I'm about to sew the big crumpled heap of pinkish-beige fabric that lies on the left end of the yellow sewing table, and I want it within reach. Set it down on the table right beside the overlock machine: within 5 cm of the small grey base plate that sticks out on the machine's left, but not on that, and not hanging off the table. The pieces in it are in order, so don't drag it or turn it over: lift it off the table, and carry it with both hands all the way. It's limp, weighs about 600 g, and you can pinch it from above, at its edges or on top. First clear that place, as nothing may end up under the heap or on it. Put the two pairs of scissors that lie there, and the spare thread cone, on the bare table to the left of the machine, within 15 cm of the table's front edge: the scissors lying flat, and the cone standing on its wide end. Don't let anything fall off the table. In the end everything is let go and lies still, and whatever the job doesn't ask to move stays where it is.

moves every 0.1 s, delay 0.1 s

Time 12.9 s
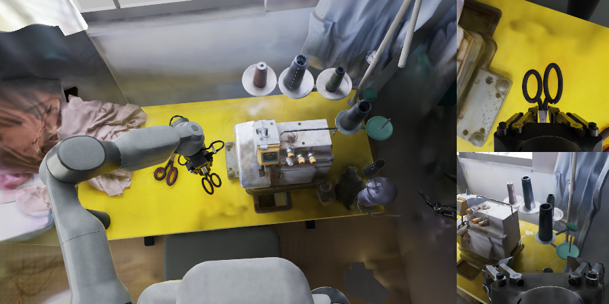C572 R639739302455555570585503553090e619715178 L479817327524595483415513449019e411686298

L456486456500468498490e431492455
L450495452498468499490
L453497453498468498490
L452502456499469499490
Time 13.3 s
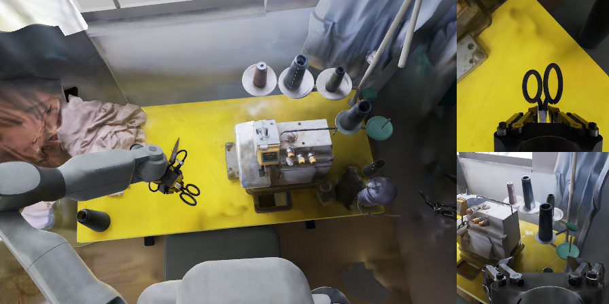C572 R639739302455555570585503553090e619715178 L461812314530595495443513419019e386682283

L451506456499470500490
L452509457499471500490
L453511458499471500490
L465519468499478500490
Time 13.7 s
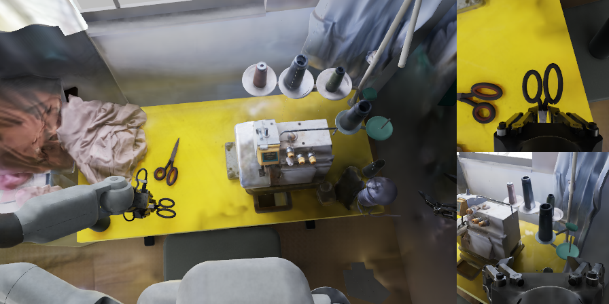C572 R639739302455555570585503553090e619715178 L436814296529595510491513401019e365685256

L476526475499485500490
L488525488499493500490e501505502
L494523495e505503515
L498517501
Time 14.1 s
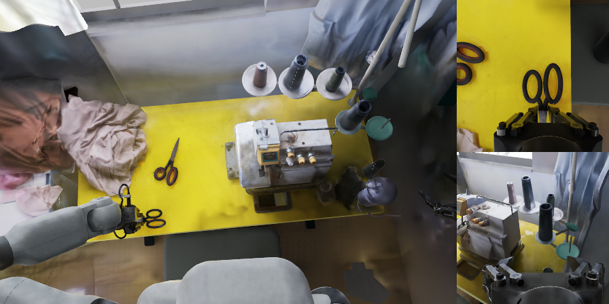C572 R639739302455555570585503553090e619715178 L428823288527595514509512401019e361688246

L497514499
L498508499
L499503501
L500501501500500500518
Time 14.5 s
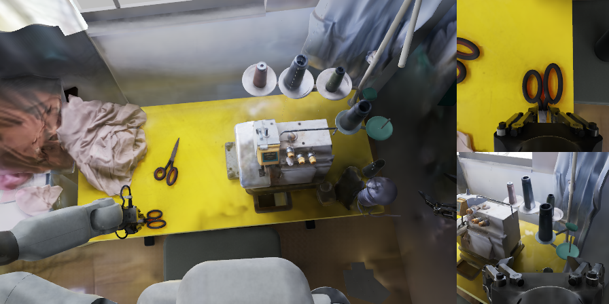C572 R639739302455555570585503553090e619715178 L427828288527595514509512401019e362690250

L500501501500500500518
L500501501501500500514
Le502497505
Le502496505
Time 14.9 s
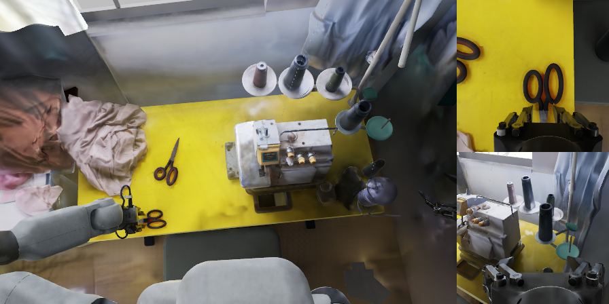C572 R639739302455555570585503553090e619715178 L427828288527595514509512401035e362690250

hold
hold
hold
L500485500
L500469500
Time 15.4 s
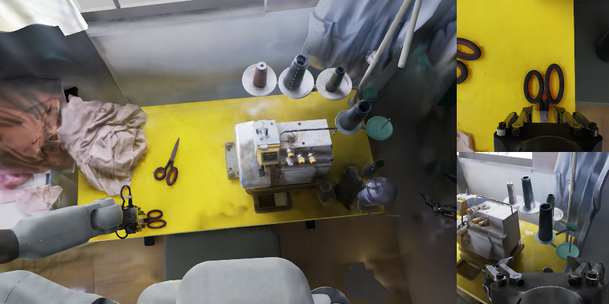C572 R639739302455555570585503553090e619715178 L427828289527595515509513401035e363689251

L504463516506513505500
L506467528511526511500
L509477533513531513500e519471541
L508486532513532514500e525472547
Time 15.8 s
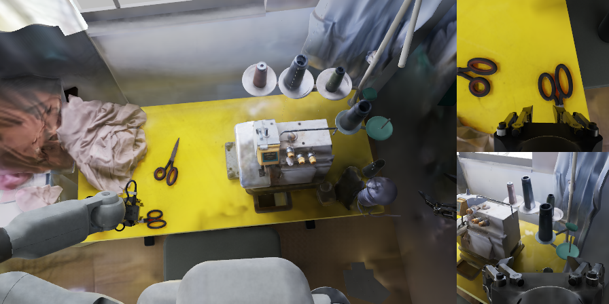C572 R639739302455555570585503553090e619715178 L427815295522596518490520403035e363682250

L507490533511533514500
L508491534509534513500
L508492537505536512500
L508493539501537512500
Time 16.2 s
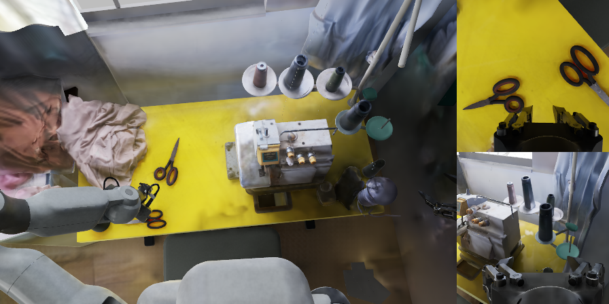C572 R639739302455555570585503553090e619715178 L433810310515596525435529429035e377670270

L509493542497536511500
L510494542494535510500
L511494544492534509500
L512493543490532508500
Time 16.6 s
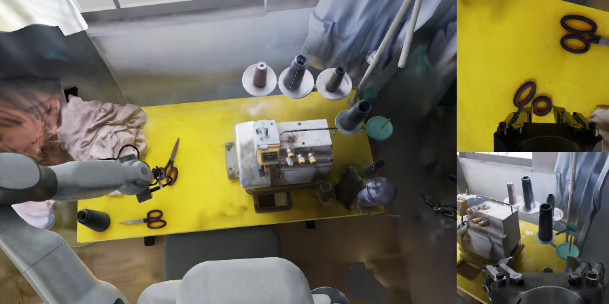C572 R639739302455555570585503553090e619715178 L439809324512599511405514473035e394662284

L513493543489531508500
L513494543489530507500
L511495536492523506500
L507496530494517505500
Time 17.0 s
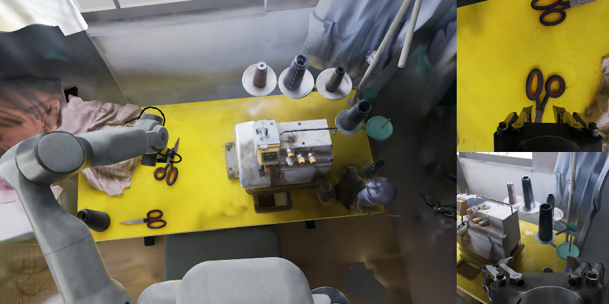C572 R639739302455555570585503553090e619715178 L446807337502599490402503518035e412661294

L503498515497509502500e510508506
L500498508e500503501
L497498501
L498498501
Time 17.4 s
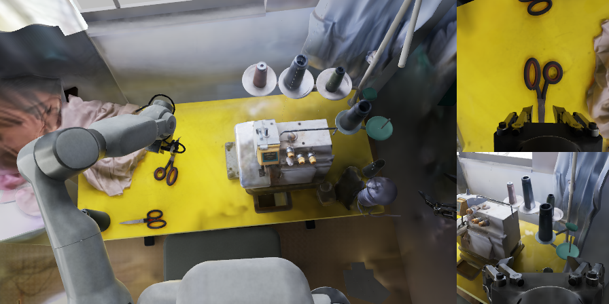C572 R639739302455555570585503553090e619715178 L448807343498599486404502529035e417664297

L498498501
L499498501
L499498500
hold
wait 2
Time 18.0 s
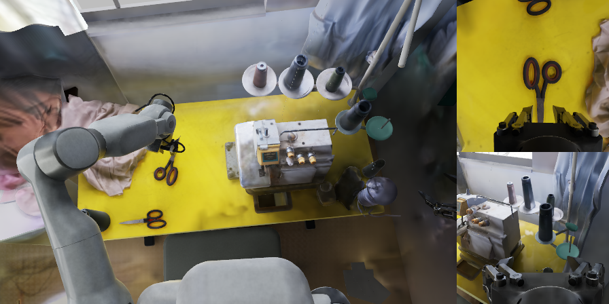C572 R639739302455555570585503553090e619715178 L448806343497599487404501529035e417664297

hold
L500514499
L499527498
L498539496
L498541497
L498533498
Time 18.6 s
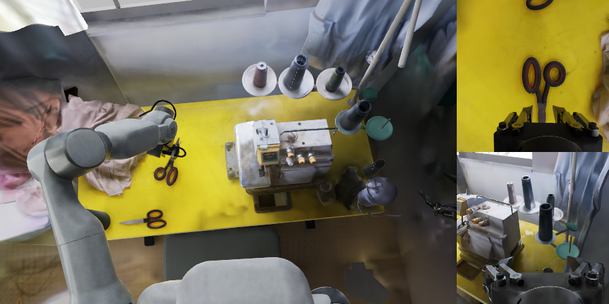C572 R639739302455555570585503553090e619715178 L448818342498599486404502529035e418671299

L498523499
L498516502
L498515501e497516501
L498509501500500500464e495512500
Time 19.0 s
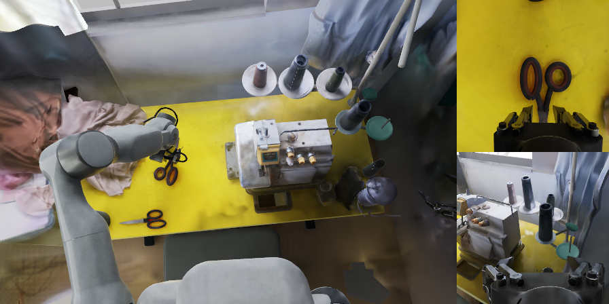C572 R639739302455555570585503553090e619715178 L447827341497599486404501529035e420679301

L500504501500500500464
L499501501500500501476
L499501501500500501476
L499500501500500500476
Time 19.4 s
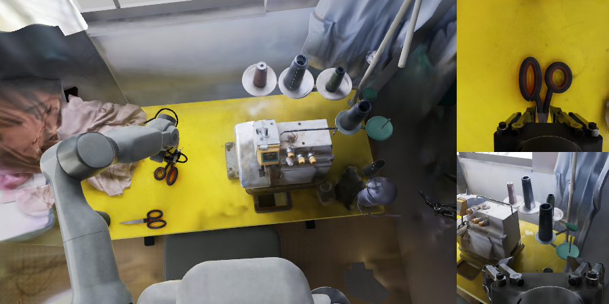C572 R639739302455555570585503553090e619715178 L447828341497599486404501529024e419681301

L499498501
hold
hold
hold
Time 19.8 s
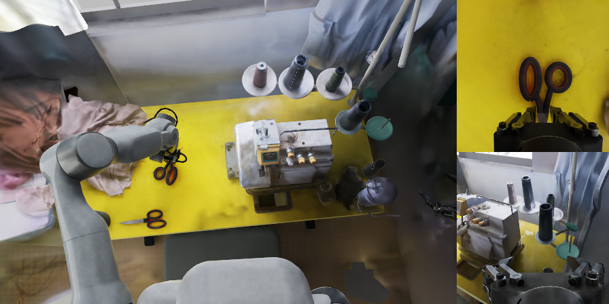C572 R639739302455555570585503553090e619715178 L447828342497599486404501529024e419681301

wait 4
L500485499
L500469499
Re502482494 L508459489496488496490
Re503476492 L515457475491476492490
R501503498 L517465468489472490490
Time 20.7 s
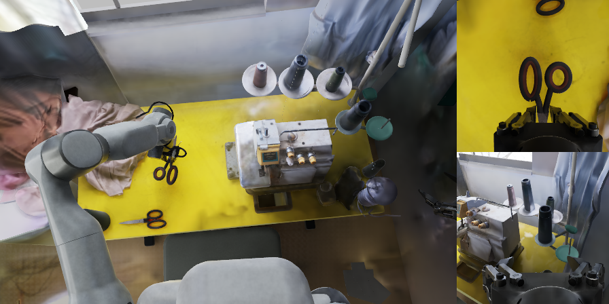C572 R639738302454554571585503553090e620713177 L448817339500599483402504521024e416673299

R500500500 L517472467488471490490
Re502480495 L517479466489469491490
Re502475493 L517483467490468493490
R501502499 L517490464491467496490e474495484
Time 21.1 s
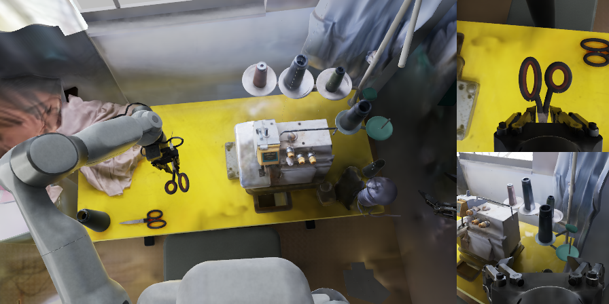C572 R639739302455555570585503553090e620708175 L457804325528592472407519469024e406664293

R500500500 L518496465493465498490e474499484
L522503465494464501490
Re501481496 L523508467494465504490
Re501480496 L523514467495466506490
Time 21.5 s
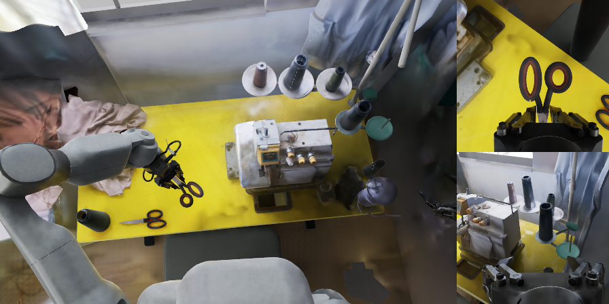C572 R639739302455555570585503553090e620705175 L463803313540590484437514424024e398664288

R500503499 L521519469496466508490
R484499503501495496460 L521521468495467509490
R469497506502490492460 L522521469495468509490
R448495509502484488460e504483502 L519525475497474507490
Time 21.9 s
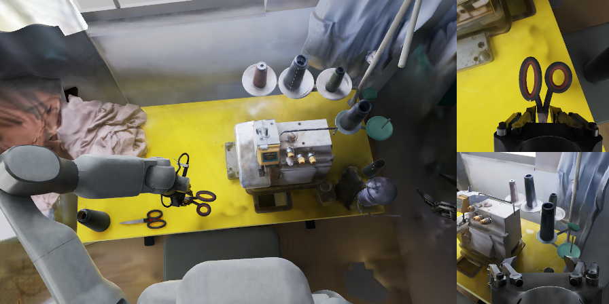C572 R636739302454557568583500556070e621701174 L471811302533595499484505401024e398671290

R436495511503480485472e507481506 L515530480497480505490
R427496511503477484483 L508528488498490503490e521519514
R426495511503477484492 L503524497e526503515
R425495512503477484500 L497518503
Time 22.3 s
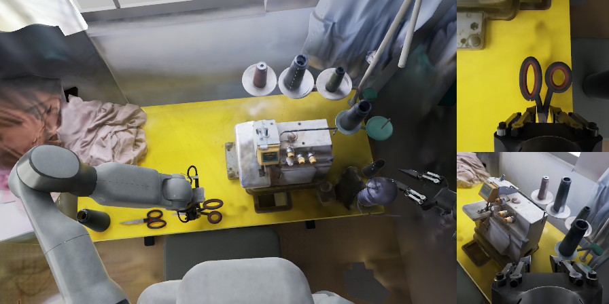C572 R616737307451564559566483573034e623697176 L476820295527596503507501400024e402682294

R424495511502477484500 L496516502
R425496510502477484500 L498509500e517495508
R425496510503477485500 L498504500e519488508
R437497507502481488500 L496501503501500501514
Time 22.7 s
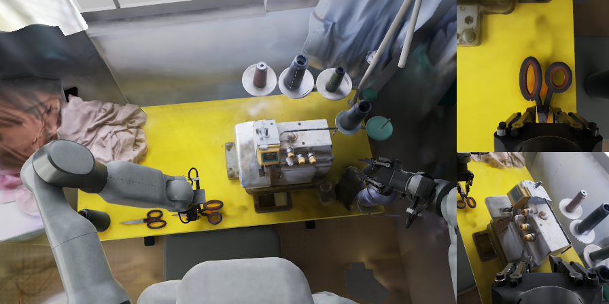C572 R587733315454576546532467589032e631694191 L476826295527596503507501400024e409682297

R449499504501484491500 L497501501500500501512
R470501501500490496500 L499501501500500500510
R484502498499495500500 Le506496502
R494503498 Le506496502
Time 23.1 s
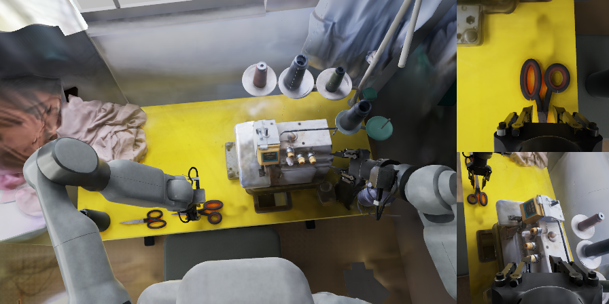C572 R572732318456581540513462592032e635692205 L476826295527596503507501400035e411680298

R495503498
R495503498
R495503497
R497502498
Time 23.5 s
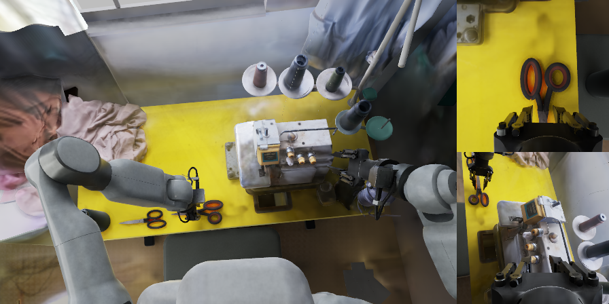C572 R571732318456581539513463592032e635692205 L476826296526596503507502400035e412680298

R498501499
hold
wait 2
R485503502501495500500 L499484500
R470506504502490499500 L499468500
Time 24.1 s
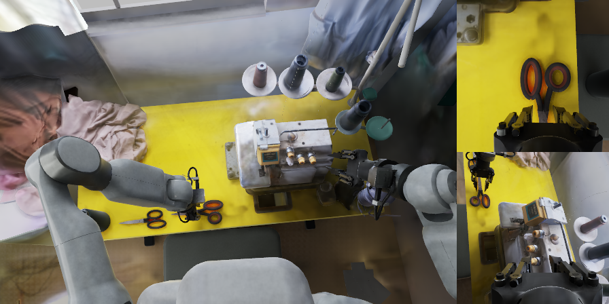C572 R570732318454580538512463592032e636691207 L475825296526596503507502400035e411678298

R451513504502484498500 L481466514503487499500
R439516505502480498500 L464474526507475498500e461476474
R431518504502477498500 L448487533508467497500e455487470
R430518505503477497500 L446496534508466497500
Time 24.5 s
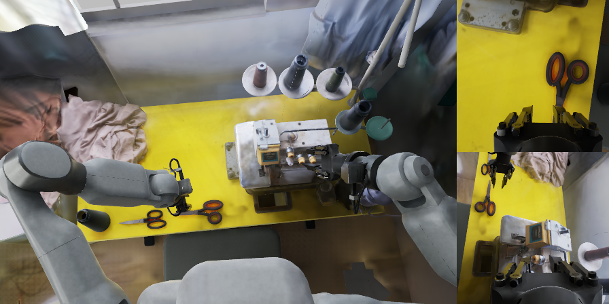C572 R555736322450580533495459591032e637690218 L468815303526596514526507404035e402670292

R431521507502481498500 L442500536509465498500
R431523507502483500500 L444500538509465497500
R434528506502487501500 L443500537508465497500
R435531506501490501500 L442498539508464497500
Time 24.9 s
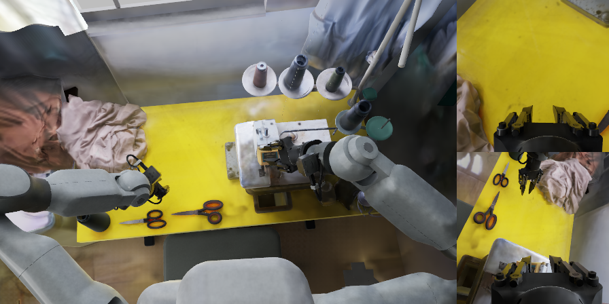C572 R528743327444580523470455584032e634690245 L445813319517591538570516430035e384671279

R437535506501493502500 L443494539508465497500e474516472
R438536507501495503500 L442493538507465497500e479515475
R440539505500497504500 L442490538506466497500
R440540506500498505500 L441487539505467497500
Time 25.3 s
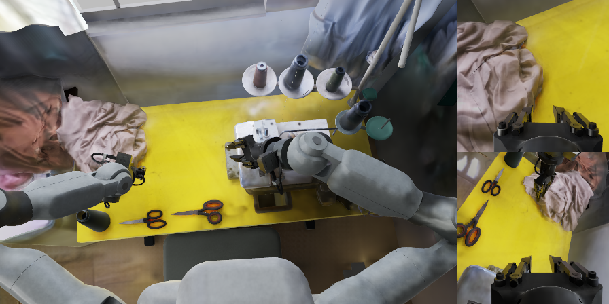C572 R500756333438576521465450579032e623696270 L418811337494586551597517483035e373677268

R441542506500500505500 L440484537504468497500
R442543506500501505500 L440481536503468497500
R442543505500502505500 L440478535502469496500
R443545506499503505500 L439475535502470496500
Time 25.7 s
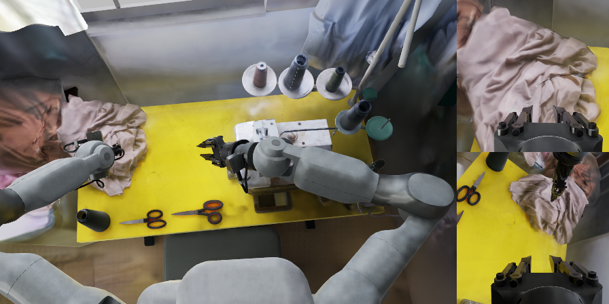C572 R478771339433570525472445579032e609706284 L395805351475585547595511530035e371679266

R443545505499504506500 L439475533501471497500
R444545506500504506500 L442475534501472497500
R443546504500504506500e450536513 L453480528501478497500e503514507
R443545505499504506500e447536509 L461484521501483498500e501518504
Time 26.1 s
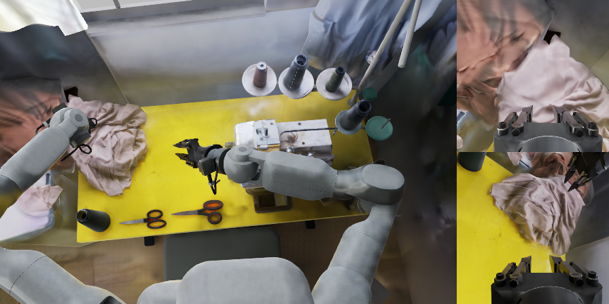C572 R457788345429563531483442579032e592721292 L372795364463586534576507565035e373679268

R444543505499504506500 L481494509501490498500
R446541506500504506500 L494498504501497500500
R455533503500503505500 L501502500
R465526502500503503500 Le496513495
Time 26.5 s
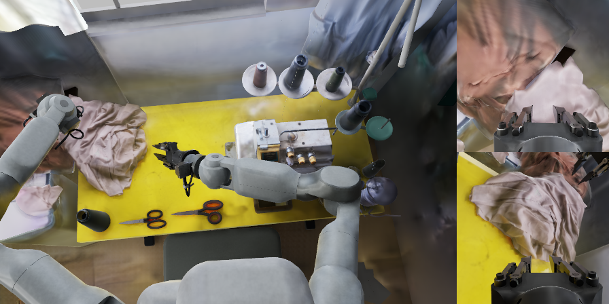C572 R437804349426557536493440580032e573734294 L365792368460587531567505574035e373684268

R481513501 Le496513495
R491504499 L502501499
R498500501
hold
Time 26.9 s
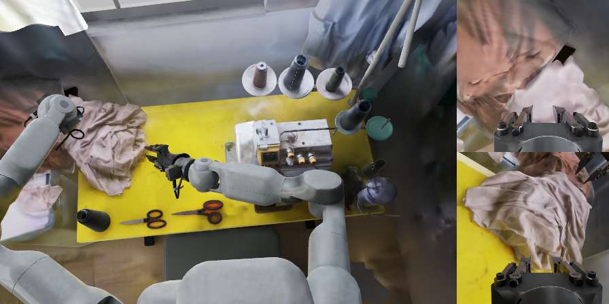C572 R430809349425555537496440580032e565739293 L365793368460587530567505574035e372686268

hold
hold
hold
hold
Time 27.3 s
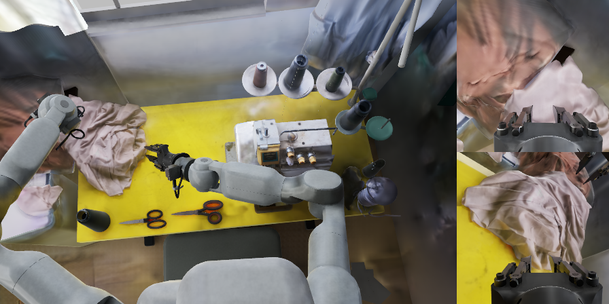C572 R430809350425555537496440580032e565739293 L365793368460587531568505574035e372686267

hold
L499511500
L499521500
L498522499
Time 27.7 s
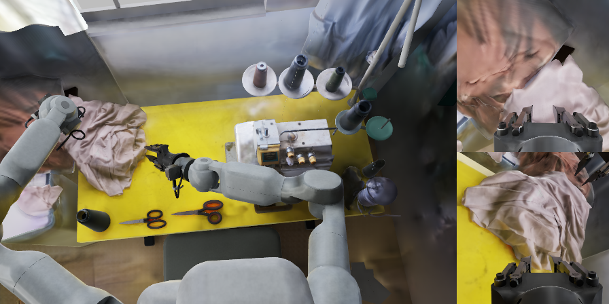C572 R430809350425555537496440580032e565739293 L365795368461587531568505573035e372688268

L497517500e501515501
L498513501e501515500
L500513500
L499508500500499499464
